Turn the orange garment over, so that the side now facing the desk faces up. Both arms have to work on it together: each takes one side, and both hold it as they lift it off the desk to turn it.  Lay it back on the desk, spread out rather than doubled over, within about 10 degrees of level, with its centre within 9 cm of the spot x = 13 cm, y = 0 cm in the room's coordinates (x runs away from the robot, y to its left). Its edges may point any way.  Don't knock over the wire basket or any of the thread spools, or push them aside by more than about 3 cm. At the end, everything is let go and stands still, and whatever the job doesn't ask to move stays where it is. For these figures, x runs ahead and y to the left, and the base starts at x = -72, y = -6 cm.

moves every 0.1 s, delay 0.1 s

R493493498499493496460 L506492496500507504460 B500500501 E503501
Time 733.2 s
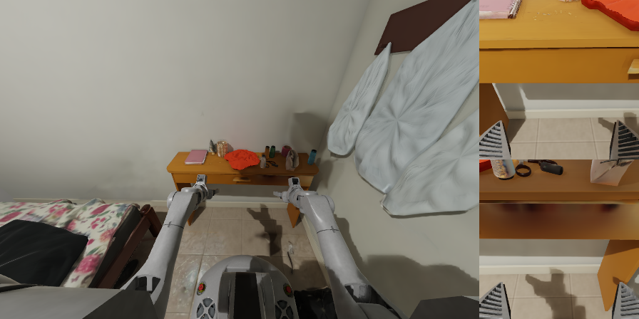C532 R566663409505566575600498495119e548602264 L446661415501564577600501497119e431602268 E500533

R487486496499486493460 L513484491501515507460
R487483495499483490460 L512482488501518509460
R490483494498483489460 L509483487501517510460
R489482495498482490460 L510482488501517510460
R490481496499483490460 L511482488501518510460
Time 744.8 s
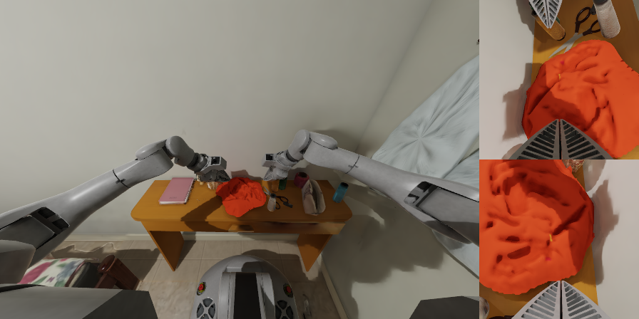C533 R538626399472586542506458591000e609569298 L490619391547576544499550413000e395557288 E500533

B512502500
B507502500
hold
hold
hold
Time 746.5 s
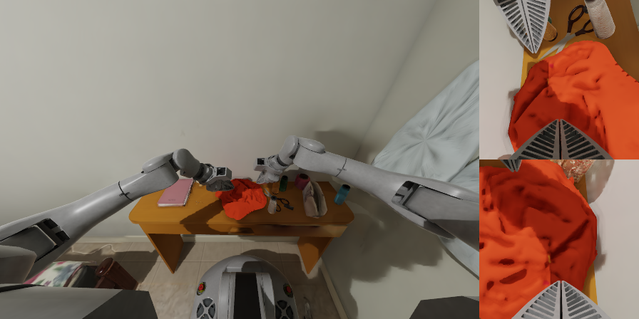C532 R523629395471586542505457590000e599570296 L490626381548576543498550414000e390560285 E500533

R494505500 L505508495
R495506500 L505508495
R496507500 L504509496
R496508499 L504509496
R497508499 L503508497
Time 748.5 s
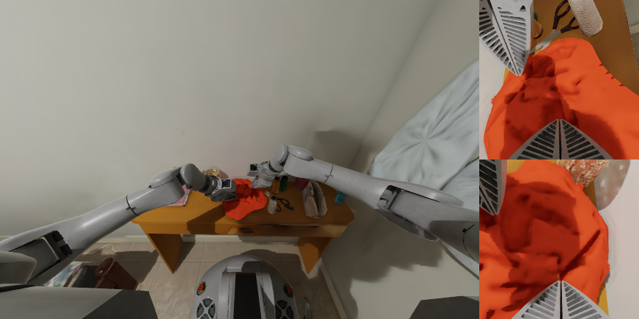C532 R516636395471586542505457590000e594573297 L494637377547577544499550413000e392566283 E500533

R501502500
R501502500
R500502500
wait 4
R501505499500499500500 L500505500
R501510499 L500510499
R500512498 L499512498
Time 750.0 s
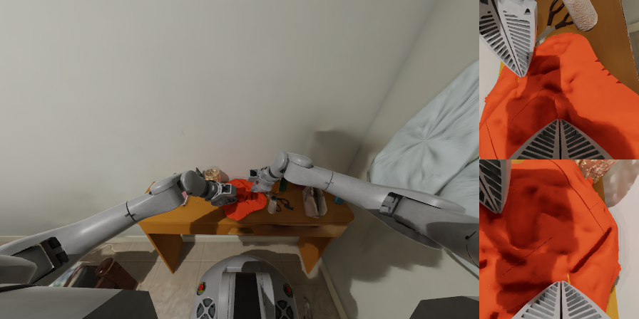C532 R516642392471585544504455589000e595576293 L493641376547576545499552415000e391567280 E500533

R498504482502498501500 L490504492501499501500
R498502482502498501500 L491503492
R498501483502498502500 L491503491501500501500
R499501487 L492502493
R499501487502499501500 L493502494501499501500
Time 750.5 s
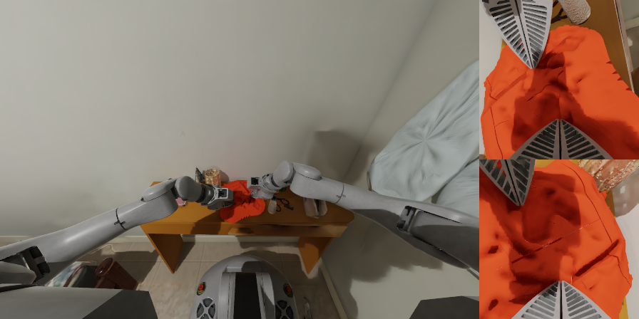C532 R515643385467582547503451587000e599579285 L490642373546575548499554416000e388566276 E500533

R498500486503498502500 L492501494
R498501485503498502500 L491502494501499501500
R499501488 L492502496
R498500490502499501500 L494501497501499500500
R498499490502499501500 L494501497
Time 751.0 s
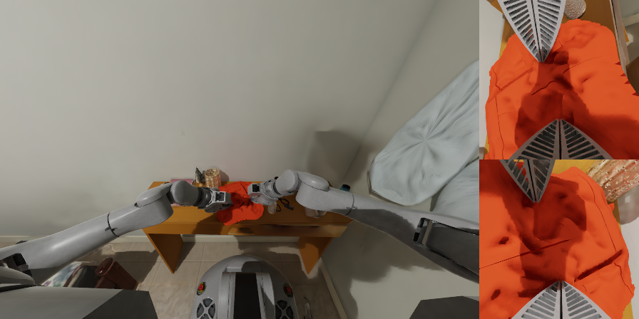C532 R513643379464579550502448585000e603580279 L487642371545574550499556417000e386564273 E500533

R498500490502499501500 L494502496501500501500
R499500491502499501500 L495501497
R499500493 L495501498
R499500494501498501500 L495501499501499500500
R498499494502498501500 L495501499
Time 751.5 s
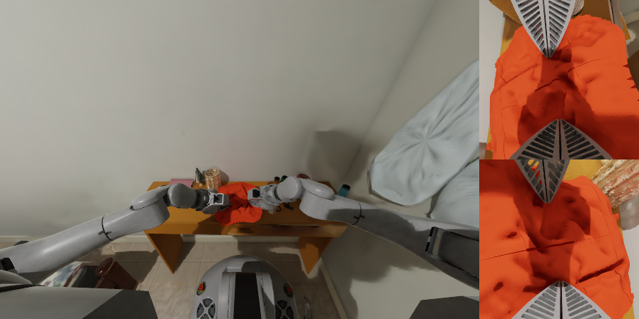C532 R512643375463577552501445583000e605581275 L485642370544573552499558419000e385563271 E500533

R498500493 L496501498501500501500
R498500493501499501500 L496501499
R498500494 L496500499
R499500495501499501500 L496500499
R499499495 L496500500501499500500
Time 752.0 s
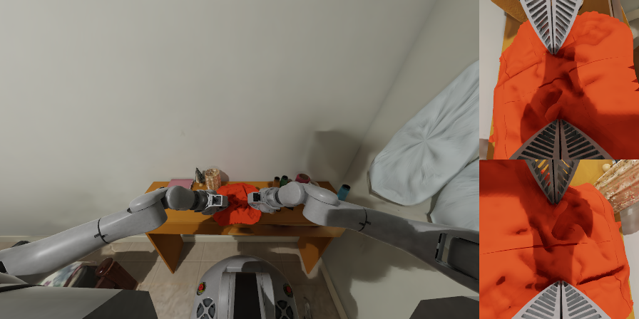C532 R511644372461575553500442582000e607581272 L483642370544573553499559419000e384562270 E500533

R499500495502499501500 L497500500
R498499495 L497501500
R498500495501499501500 L496501501501500501500
R497500495501499501500 L496500501
R497499495501498501500 L495500501
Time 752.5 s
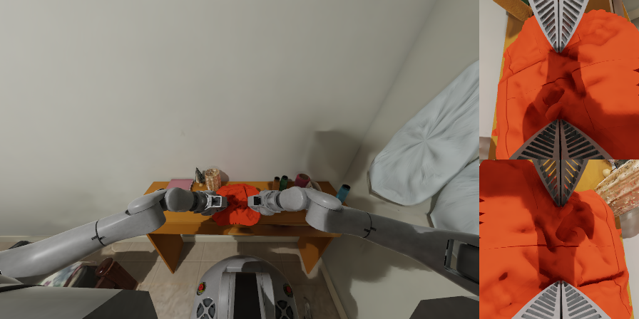C532 R511644370460573555500440580000e608581269 L483642370543572554499561421000e384562269 E500533

R497499494501498501500 L496500501501499501500
R498499494502499501500 L496500501
R499500496 L497501500
R499500498 L497501500
L497500501
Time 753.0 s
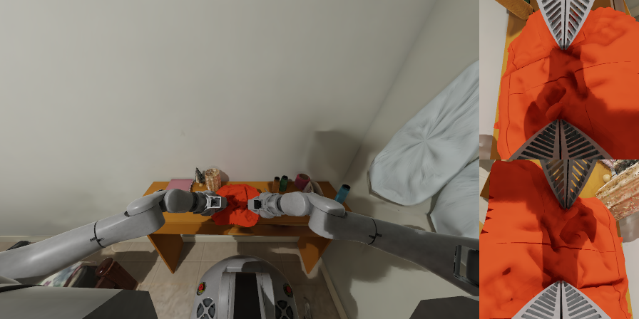C532 R510644368458571556500438579000e609581266 L482642370543571555499562421000e384562268 E500533

L497500501
L498500501
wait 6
R500500501 L500500496
L500501492
R500488499500500500514 L500490491500500500514
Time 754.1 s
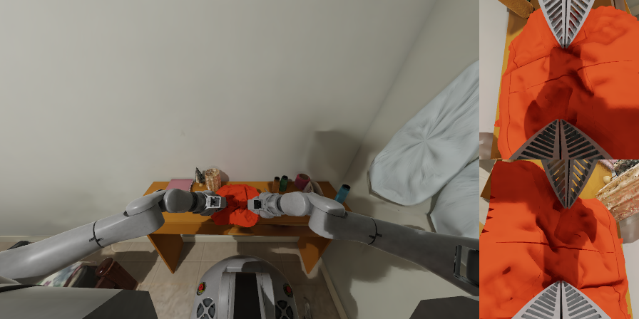C532 R509644368458571556500438579000e609581266 L481642370542572556499562421000e383561268 E500533

R500477497500500500506 L501479492500500500506
R501479494502500500512 L500482490502501500512
R502487491504500501507 L498491486504501499507
R503492489505500501507 L498498483504501499507
R503494488505500501500 L499500480503502499500
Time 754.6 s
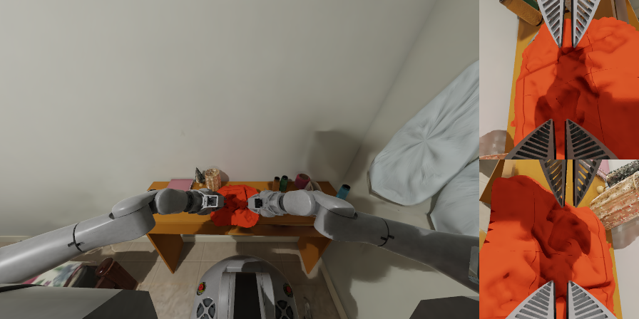C532 R509636364456569557500436577013e612579265 L480634366542569559500565424012e380556264 E500533

R502494488505500501500 L499499482504502499500
R502496492504500500500 L501502485502502500500e498500483
R501499491504500500514 L501505483502502500514e499505480
R501501488505500500514 L502505483504501499514
R502504483505500500508 L502508478505502499509
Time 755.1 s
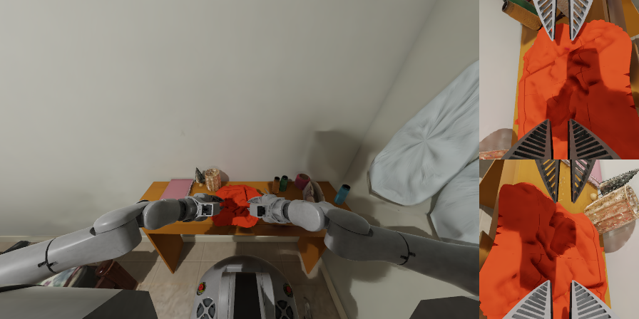C532 R509634360456564563500430571023e615578258 L478633361544564563499570429021e378552256 E500533

R502504483506500501500 L501506479506502499500
R501505482506500501500 L500507478505502499500e499502474
R500505481505500500500 L500508479505502499500e501506471
R500506483506499500525 L501512478504501498525
R501507486506500501525 L502511481505501499525
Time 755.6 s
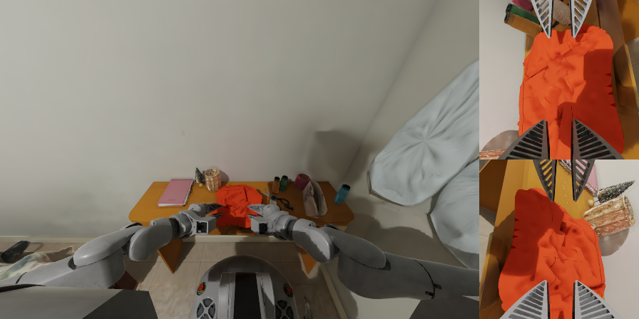C532 R509634353455556569500422563032e617576248 L477634354546556569499578438031e377552246 E500533

R501510485505500500513 L502509484505501500514
R500509486505499500500 L502508485505501499500e503509481
R500507488505499500500 L502506487504501499500e504510480
R500507489504500500500 L502506488503500499500
R500506490503500500500 L502504490504500499500
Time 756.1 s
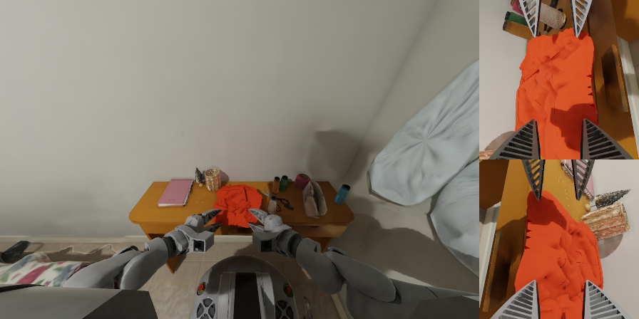C532 R510637347454549574500417555050e618575242 L476638348546549573499583445049e378554238 E500533

R499504493503500500500 L503504491503501499500
R499504494503500500522 L503504492503501499522
R499505494503500501522 L503504493503501500522
R498505494503499501512 L503504493503501500513
R498505493503499500500 L503503494503501499500
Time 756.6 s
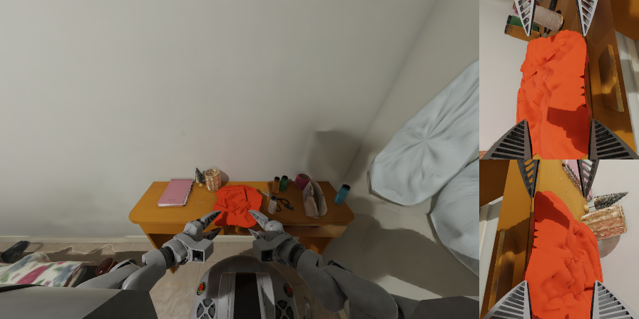C532 R510639345455545577501414551071e618575238 L476640345547545576499586450069e379556236 E500533

R499504494503500500500e497503490 L503503493503501499500
R499504494503500501500e497503490 L503503494
R499503495 L504503494502500500500
R499502496503500500500 L504503494503500500500e504507493
R498501497504500500500 L502502496504500499500
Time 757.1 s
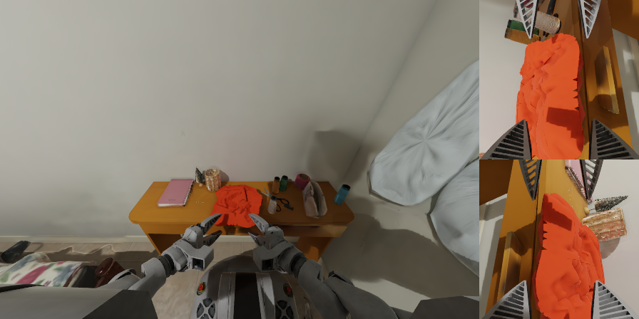C532 R510641342454541579500412547071e617576235 L477641343547542578499588453070e379557234 E500533

R498504495 L502502496503500499500
R499503495502499500500 L503502495503501499500
R498502494503499500500 L503501496503501500500
R499504494503500500500 L503502495503501500500
R498503495 L503500496
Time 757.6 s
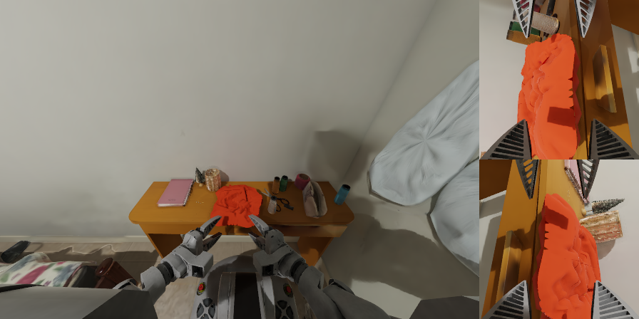C532 R510642341454538580500409542071e616577233 L476643341547538580499591458070e381560232 E500533

R498502497 L503500498
R499500498 L504499498
L504498498
R499500498 L504498498
L504499498
L503499498
hold
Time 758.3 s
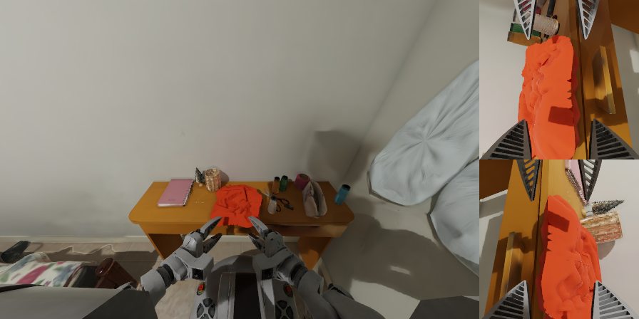C532 R510643340454537581500409542071e616577232 L477643341548537580499591459070e381560232 E500533

hold
hold
R500502500503500500500 L500502499502500500500
R500503500505500500500 L500503499504500500500
R499505498505499501500 L500505500505500500500
R499505498505499501500 L500504501505500500500
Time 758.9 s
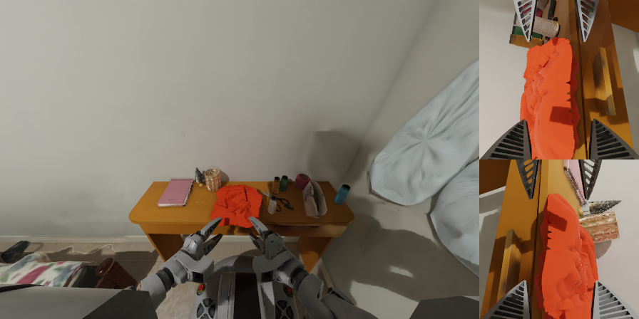C532 R510643340454533583500407537071e615578231 L477644340548533581499593462070e382562231 E500533

R499506497504500500500 L499504501505500500500
R498505498504500500500 L499504501505500500500
R499505499505500500500 L499505501505499500500
R499505499504500500500 L499504501504499500500
R498505499504500501500 L499503502504500500500
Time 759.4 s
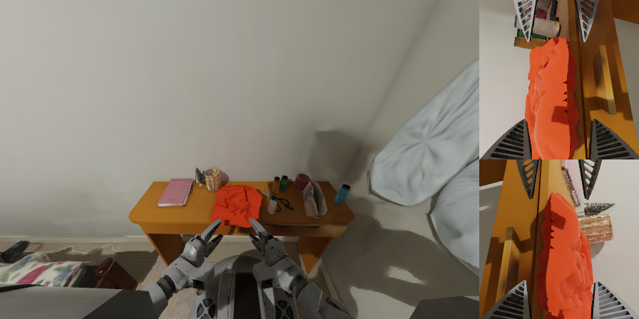C532 R510645340454526585500404529071e612581230 L477646340548526584499596471070e385567230 E500533

R498504500505499501500 L500503503505500500500
R498505500505499500500 L500505503506500500500
R499504501505500500500 L500504504506500500500
R498504502505500501500 L499504504506500500500
R498505501505500501500 L499504504506499500500
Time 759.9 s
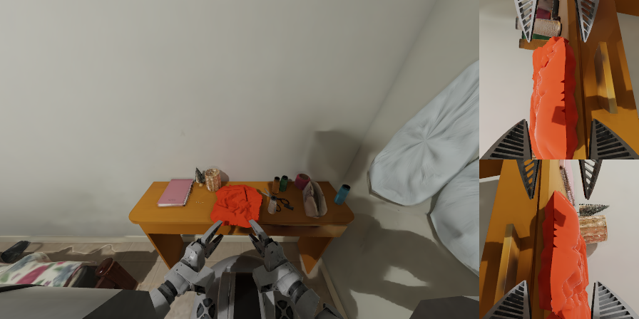C532 R510647341454518587500402520071e609584229 L478647340548518586499598480070e388572229 E500533

R498504501505500500500 L499504504505499500500
R498503502505499500500 L500503505505500500500
R498502503505499500500 L500502506505500500500
R499502505505500500500 L499502506505500500500
R498501506505500501500 L500502506505500500500
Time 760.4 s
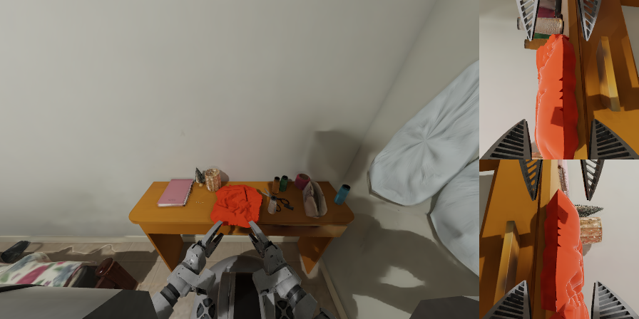C532 R510649341454510588500401511071e605588229 L477649342548510587500599489070e392577230 E500533

R498500506505500501500 L500502506505500500500
R499500506505500500500 L500501506505499500500
R499500505503500500500 L500501505
R499499505502499500500 L499501505
R499498506502499501500 L499501505502500500500
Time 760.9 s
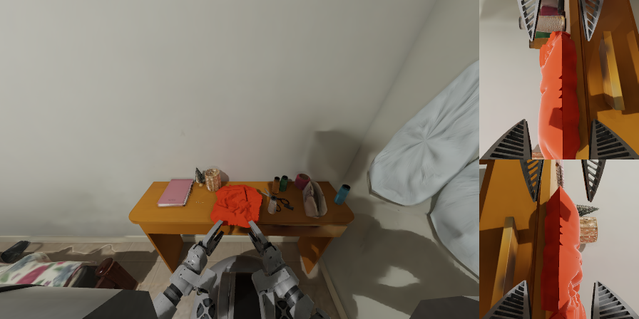C532 R510650343454504589500400504071e601591230 L478650344548504588500600496070e395582232 E500533

R499499508503500500500 L500501505
R499499508 L500501506502500500500
R500498507 L500500505
R501497507502500501500 L500500504
R501498508 L501500504
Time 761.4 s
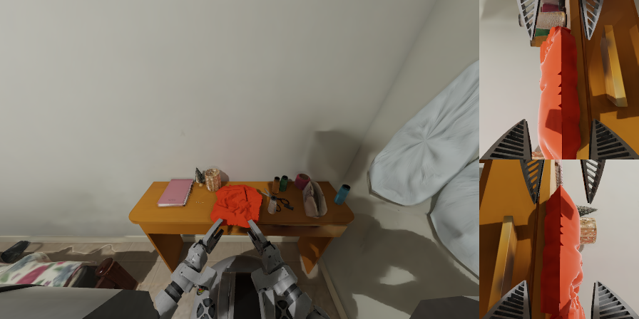C532 R509651344454502589500400502071e599592230 L477650346548502588500600498070e396583233 E500533

R501498510 L501501505501500500500
R502498510e496503498 L500501505
R502498509501501500495e495503497 L500500505501500500496
R500502504500500500495 L500500505
R500501506 L500500505
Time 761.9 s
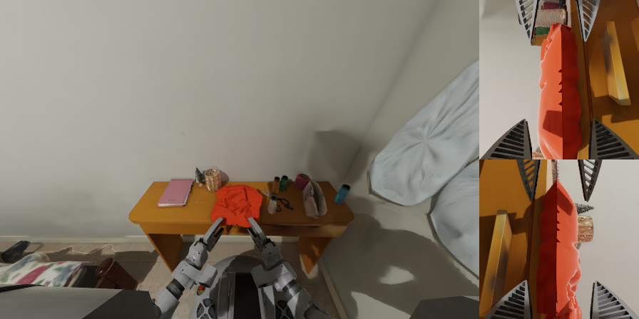C532 R510650347454500589500400500067e598593231 L477650348548500588500600500068e397584235 E500533

R501499507 L501500504
R501498508 L500501504
R502499509 L500501504
R502499510 L500501505
R502499510 L500501506500500500495
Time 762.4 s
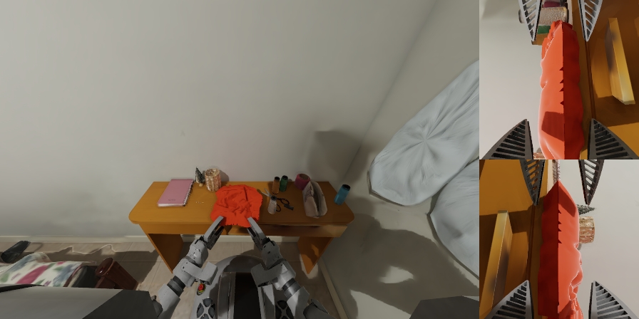C532 R509650348453500588500400500066e597593231 L478650349548500588500600500067e397584236 E500533

R502499510 L500501506500500500495
R502499510 L500501505
R502499508500501500495 L500501503500500500492
R502499506500501500495e497502498 L500502501500500500495
R502499505500501500492 L500502500499500500492
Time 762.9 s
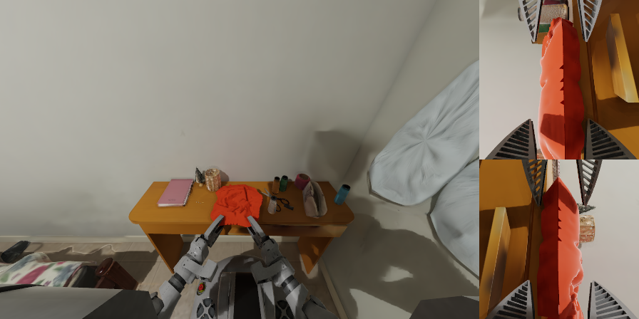C532 R509650351453499588500400500062e597594232 L478650351548500588500600501056e397585237 E500533

R501501501500500500492 L500500500500500500492
R501500502500500500492 L500501501500500500492
R501499502500500500492 L499501501500499500492
R501498502500500500492 L500500500500500499492
R501499502500500500492 L500499500500500500492
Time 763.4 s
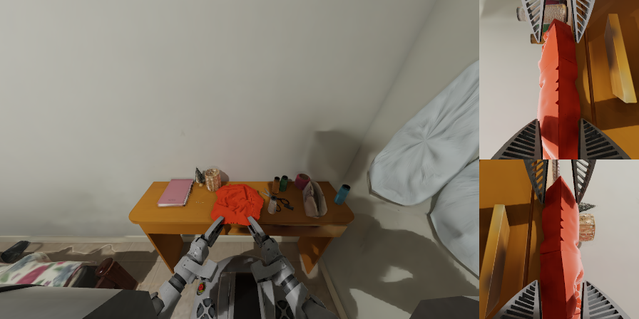C532 R509650351454500589500400500045e596594232 L478650351548500588500600501041e398585237 E500533

R501500501500500500492 L499500500500500500492
R500500501500500500492 L499501500500500500492
R500500501500500500492 L499501500500500500492
R500500500500500500492 L500499500500500500492
R500500500500500500492 L500499500500500500492
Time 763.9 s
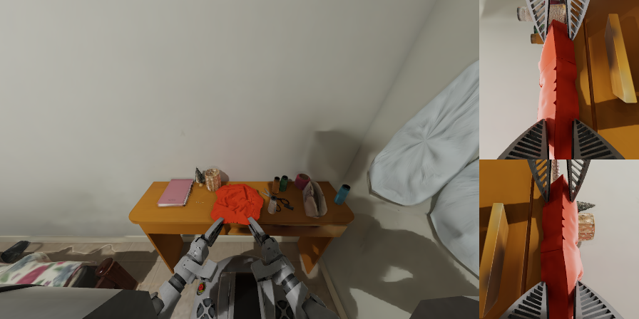C532 R510650351454500589500400500027e597594232 L478650351548499588500600501027e398585237 E500533

R500500500500500500492 L500500500500500500492
R500500500500500500492 L499501500500500500495
R500500500500500500492 L499501500500500500495
R500500500500500500492 L500500500500500500506
R500500500500500500495
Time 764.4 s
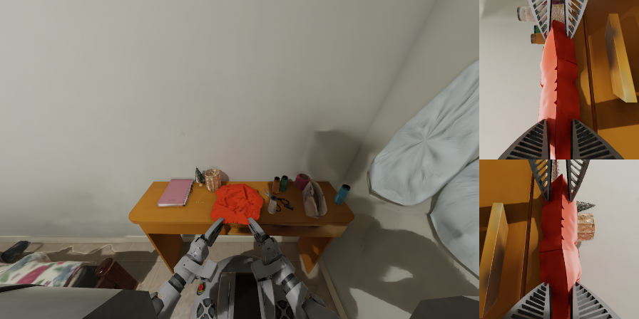C532 R510650351454500589500400500022e597594232 L478650351548500587500600501025e397585237 E500533

R500500500500500500506
hold
hold
hold
hold
R500489501492500500500 L500488501492500500500
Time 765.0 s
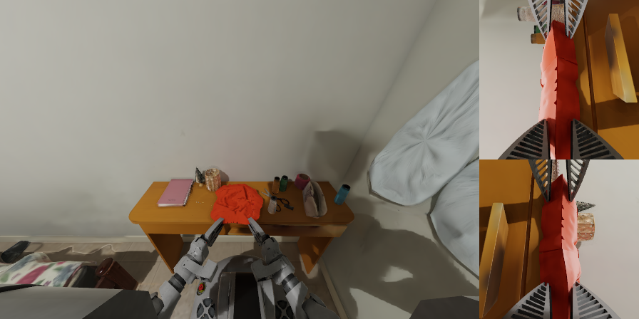C532 R510650351454500589500400500022e598593232 L478650351548500587500600501025e396584237 E500533

R500477502484500500500 L500476502484500500500
R501469500481500500500 L502469498481501500500
R503469500481500499500 L503471496480501500500
R503469501481500499500 L503472496480501500500
R503468502481500500500 L503472496480501501500
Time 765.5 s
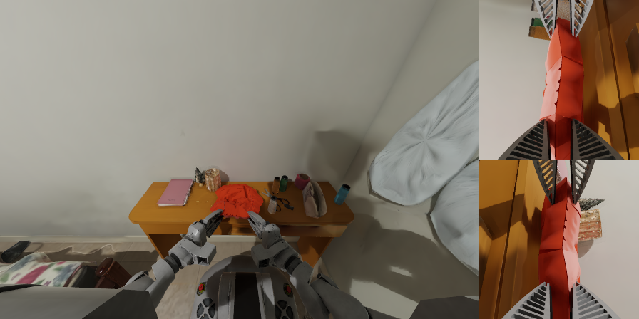C532 R509639352453525585500404529021e611583234 L477638354548524585501596472025e385568235 E500533

R504467504482501500500 L503473497480501501500
R504468504482501499500 L504473498480502501500
R504467505481501499500 L504473500481502501500
R504465507482502500500 L504471502481502500500
R504464508483502500500 L503468506481501500500
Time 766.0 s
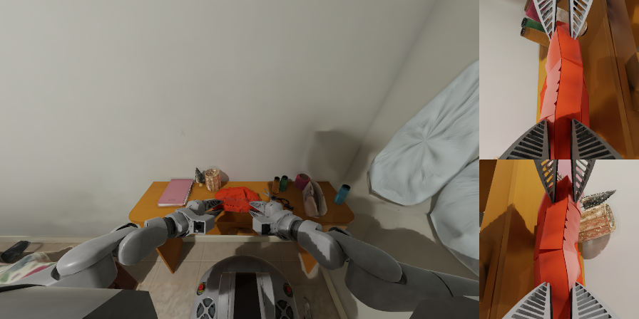C532 R510625353454553571501420560021e618576246 L478624354549553569499580439024e377551241 E500533

R503463509482501500500 L502464510483501501500
R502460511482501501500 L501459515484501502500e499494542
R501458513483502501500e479500561 L500456518484501502500e502493551
R501458514483502501500e478491565 L500451522484500501500
R499456514483502502500 L498447525484500501500
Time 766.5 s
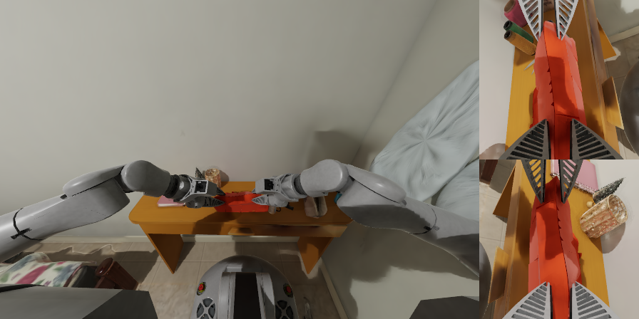C532 R512610355455575549503447585020e613574272 L481612354550575544496553415024e377546258 E500533

R500454514483501502500 L498443524483500501500e510474567
R501454514483501501500 L498438524482500501500e514468570
R501457513484501501500e491449548 L498436522482499501500e517463567
R500458512486502501506e494447540 L498435521482499501506e516443558
R502462513489502500500 L500440518486499500500e514434543
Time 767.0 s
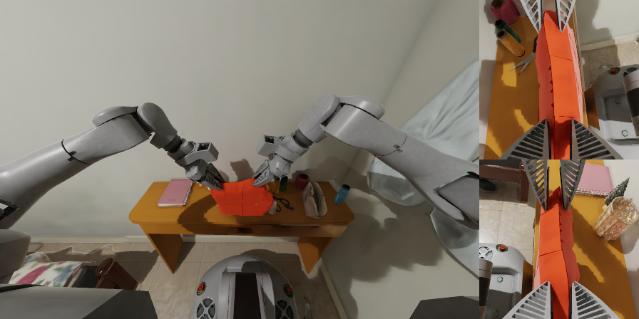C532 R512593357453586521504478597020e606558298 L481598357548586518494524403023e382536283 E500533

R501467509490501500500 L498444517489499500500e513431530
R499481504495500500500 L496458517496498500500e508454515
R500490504 L497470516
L499490505
R500503498 L500499501
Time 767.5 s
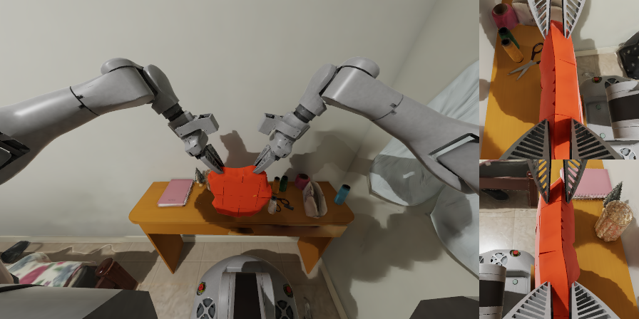C532 R513582360453587513506488599019e604545306 L481582361548588507495511401023e386517294 E500533

R500503498 L500500501
R500502499
hold
hold
hold
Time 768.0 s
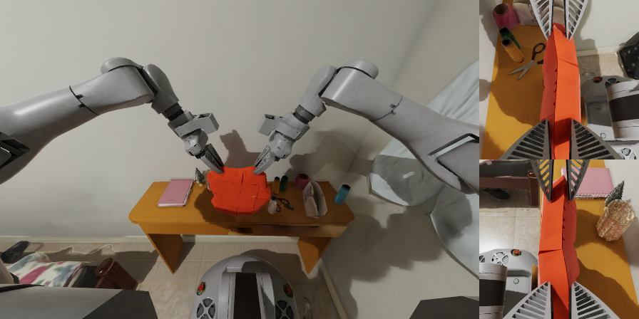C532 R513582360453588513506489599019e604545306 L481582362548588507495511401022e386517294 E500533

hold
hold
hold
hold
hold
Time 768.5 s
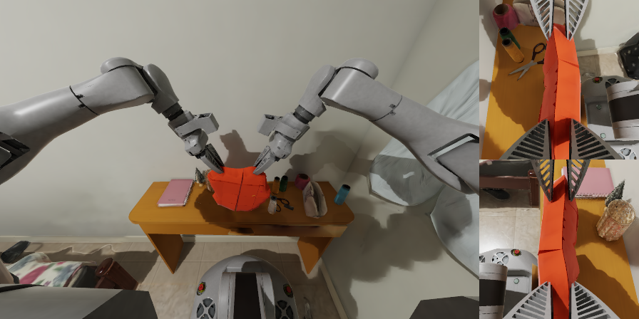C532 R513583360453588512505489599019e604545306 L481582362548588507495511401022e386517294 E500533

hold
hold
hold
hold
hold
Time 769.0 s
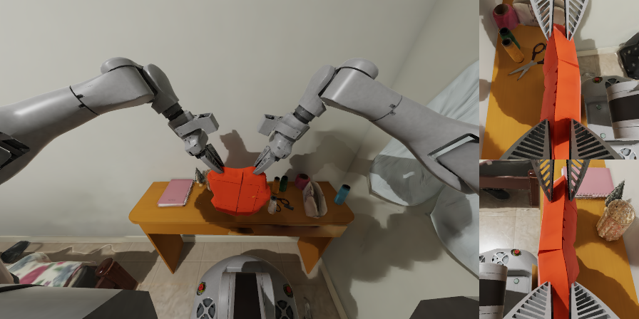C532 R513583360453588512505489599019e604545306 L481582362548588507495511401022e386517294 E500533

hold
hold
L500500500500500500506
hold
hold
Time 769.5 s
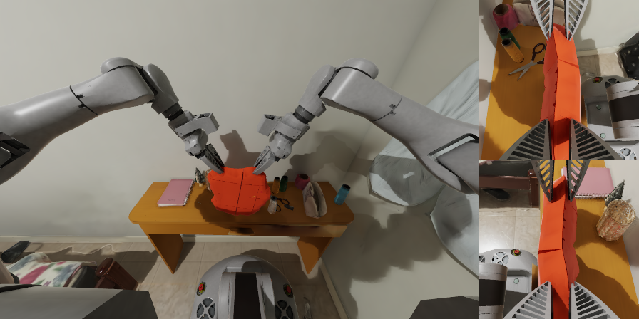C532 R513583360453588512506489599018e604545306 L481582362548588507495511401021e386517294 E500533

hold
hold
hold
hold
hold
